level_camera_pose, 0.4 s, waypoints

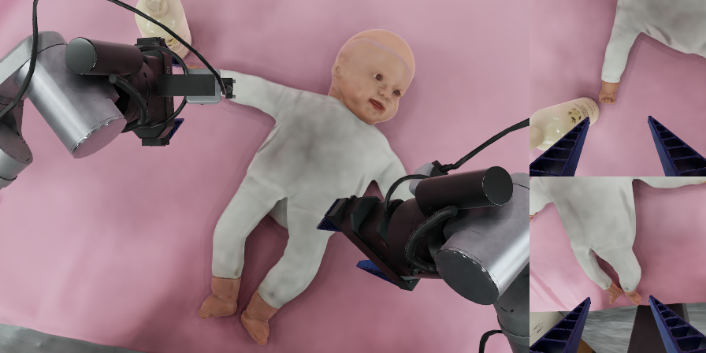R 103 866 56, -38 92 9, 70 35 -62, 76. L -122 901 272, 33 90 27, 3 27 -96, 75. Camera 1034, 0 99 17, 100 0 0
R526717264462592509570535438076 L469725318533590527503527404075

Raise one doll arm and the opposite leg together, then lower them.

R506733248493600505575509434076 L483733325523595520476526406074
